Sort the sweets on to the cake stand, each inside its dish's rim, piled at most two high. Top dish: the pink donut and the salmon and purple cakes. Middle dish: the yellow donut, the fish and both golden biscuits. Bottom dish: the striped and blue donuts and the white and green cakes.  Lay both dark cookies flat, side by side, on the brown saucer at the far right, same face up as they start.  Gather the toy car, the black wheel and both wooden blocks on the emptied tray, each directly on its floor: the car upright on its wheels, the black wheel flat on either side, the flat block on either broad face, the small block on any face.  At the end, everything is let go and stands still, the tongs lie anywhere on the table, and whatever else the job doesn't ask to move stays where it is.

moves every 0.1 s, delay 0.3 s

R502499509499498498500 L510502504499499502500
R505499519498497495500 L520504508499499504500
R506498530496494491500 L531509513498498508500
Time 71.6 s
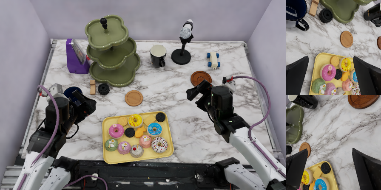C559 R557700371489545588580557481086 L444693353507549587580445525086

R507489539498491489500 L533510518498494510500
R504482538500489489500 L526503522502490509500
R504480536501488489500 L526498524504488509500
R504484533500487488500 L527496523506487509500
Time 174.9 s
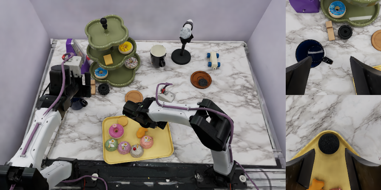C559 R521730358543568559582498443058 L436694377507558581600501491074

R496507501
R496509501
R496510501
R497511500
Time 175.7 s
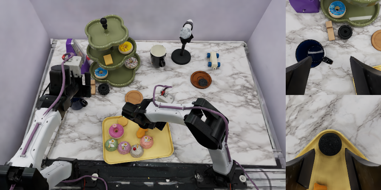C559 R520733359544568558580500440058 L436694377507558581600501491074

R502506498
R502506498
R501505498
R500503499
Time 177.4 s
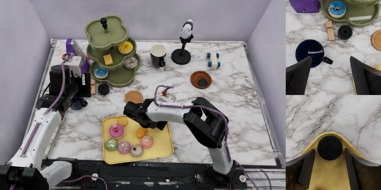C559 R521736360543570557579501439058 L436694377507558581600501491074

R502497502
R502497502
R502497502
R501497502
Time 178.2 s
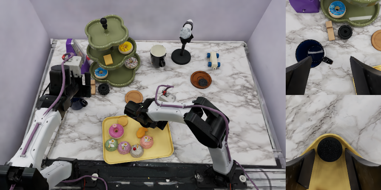C559 R521736361543570557580500440058 L436694377507558581600501491074

R499498500
R499498500
R499498500
R499498500
R499498500
R499498500
R499498500500500500460
R499498500500500500460
R499498500500500500460
R499498500500500500460
R500498501500500500460
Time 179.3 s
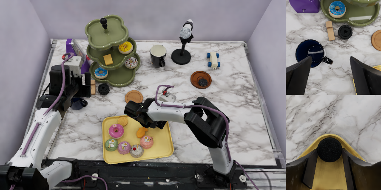C559 R522736361543570557580500440044 L436694377507558581600501491074

R500498501500500500460
R499498501
R499498501
R499498501
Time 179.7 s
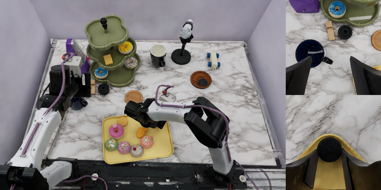C559 R522736360543570557580500440044 L436694377507558581600501491074

R498498501
R498498501
R498498501
R498499501
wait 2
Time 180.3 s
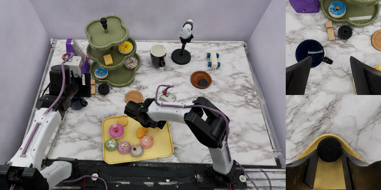C559 R522736360544570557580499440044 L436694377507558581600501491074

hold
R499494501
R498489501
R499481501
R500476500
R503471501500499500490
R505469503
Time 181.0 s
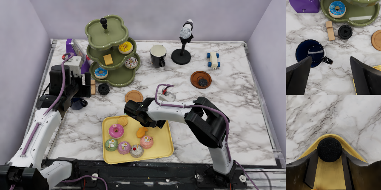C559 R521734361543570557580500440044 L436694377507558581600501491074

R511472513499496499490
R516476523499494498490
R522484533499491498490
R521489540500488498490
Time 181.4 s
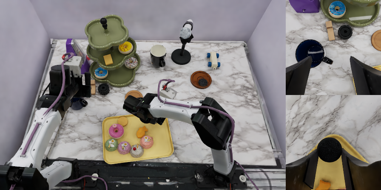C559 R520724362541570559580503441044 L436694377507558581600501491074

R516496535500488499490
R516503534499486498490
R515507534498484499490
R513509531498485499490
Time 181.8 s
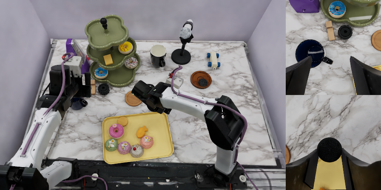C559 R528718372540569560583502444044 L436694377507558581600501491074

R515507534499484501490
R515506536501483501490
R514506535501483502490
R516506537501482502490
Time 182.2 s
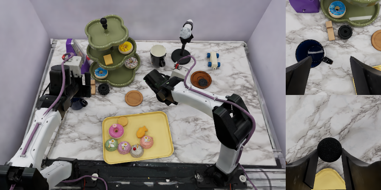C559 R535717381535569563588499452045 L436694377507558581600501491074

R516506539502481502490
R517507540502480502490
R509506529502483502490
R509506529503483503490
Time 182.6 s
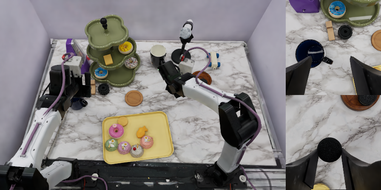C559 R543718391528570565593498462045 L436694377507558581600501491074

R510509530502482503490
R516511534502481503490
R513512528502485502490
R514515529502485502490
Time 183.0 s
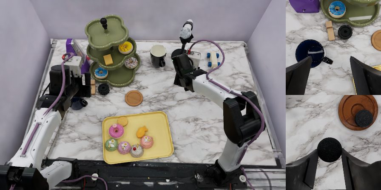C559 R551717401518570569597498476045 L436694377507558581600501491074

R512518531501484502490
R516518535501482502490
R513514531503486502490
R512508532505487503490
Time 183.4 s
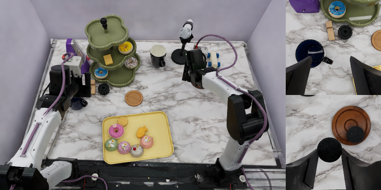C559 R560718407511571569599498486045 L436694377507558581600501491074

R506504530506487503490
R506504531506487503490
R508506530505489503490
R506506525505491503490
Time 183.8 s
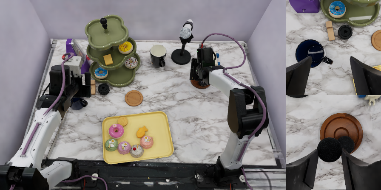C559 R568722411507573568600497492044 L436694377507558581600501491074

R501505522505492503490
R498505520505492503490
R498505520505493503490
R500506521506494503490
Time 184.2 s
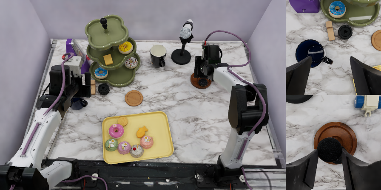C559 R573723415503573568600498498044 L436694377507558581600501491074

R502506520505495503490
R502506520505495503490
R500505520506495503490
R497505518506495503490
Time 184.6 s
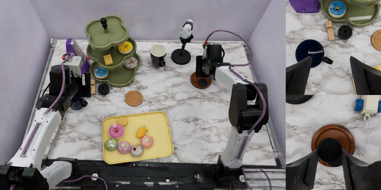C559 R575724417500573568600498502044 L436694377507558581600501491074

R495505516505495503490
R494504515505496503490
R494504515505496503490
R494504515505497502490
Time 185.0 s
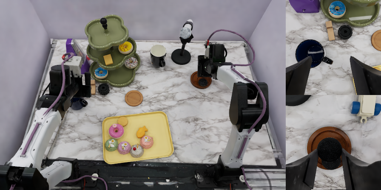C559 R577724418499573568600498503044 L436694377507558581600501491074

R495504515505497502490
R496503514505497502490
R496500511504498502490
R498495508504499501490
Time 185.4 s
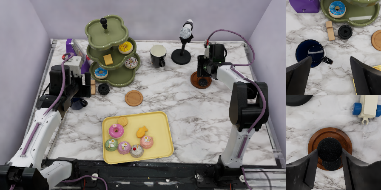C559 R576725419498573569600499504044 L436694377507558581600501491074

R499494506503500501490
R500496503
hold
hold
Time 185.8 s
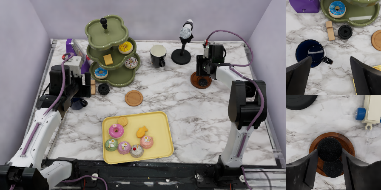C559 R575726421495571571600500506044 L436694377507558581600501491074

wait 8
R500505498
R501510498500502499490
R501514498
R501517498
R500520497499502500490
R500523495498502500490
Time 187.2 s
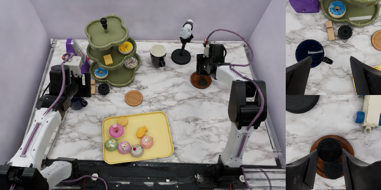C559 R575725422495569572600501507045 L436694377507558581600501491074

R500526493497502500490
R500526493497502500490
R500523493498502500490
R500521493498502500490
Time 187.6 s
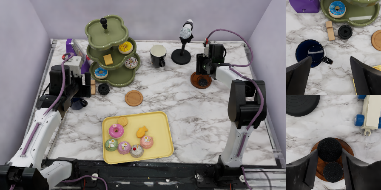C559 R575726424495568573600501506045 L436694377507558581600501491074

R501520493498502500490
R500519494498502500490
R500518493498502500490
R501518493497502500490
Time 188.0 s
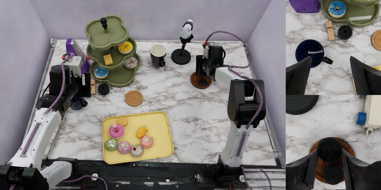C559 R575728423495568573600501506045 L436694377507558581600501491074

R500518492497502500490
R500517492497502500490
R500517492497502500490
R501515493497502499490
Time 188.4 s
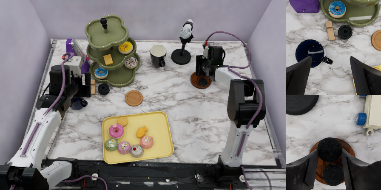C559 R575728424495568573600501506045 L436694377507558581600501491074

R501510496
R501503499
hold
R499498501
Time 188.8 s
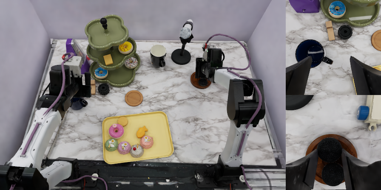C559 R576732422496570571600501504045 L436694377507558581600501491074

R499498500
R499499500
R499499500
R498499500
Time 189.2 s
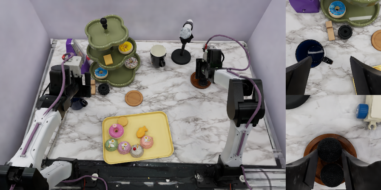C559 R576733422498570571600500503045 L436694377507558581600501491074

R498499500
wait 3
R499499500500499500515
R499499500500499500515
R499499500500499500514
hold
hold
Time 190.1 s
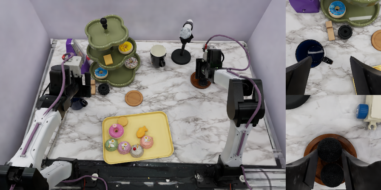C559 R576733422497570571600500503056 L436694377507558581600501491074

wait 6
R500490498 L507500493
R500481497 L514501487
R499468495 L524507477498501500500
R499453494 L527514469497500500500
R499448497 L520517471495498500500
